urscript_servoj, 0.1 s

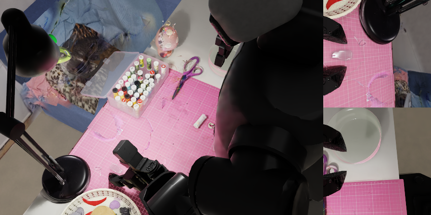R joints 63 -78 -33 -132 50 -42 65, 180 -364 90, 0 -8 -100, 10 99 -8, 41. L joints 28 13 -16 -128 18 47 22, 340 139 16, 70 -8 -71, -12 -99 -1, 47. Camera 59 382 964, 23 -46 -86, -90 -44 0
servoj([1.0954, -1.3630, -0.5695, -2.2971, 0.8770, -0.7357, 1.1283]) # right
rq_move(141) # right
servoj([0.4905, 0.2278, -0.2712, -2.2413, 0.3080, 0.8118, 0.3834]) # left
rq_move(125) # left

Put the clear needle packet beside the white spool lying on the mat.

rq_move(140) # right
servoj([0.4794, 0.2278, -0.2758, -2.2182, 0.3070, 0.8006, 0.3800]) # left
rq_move(128) # left
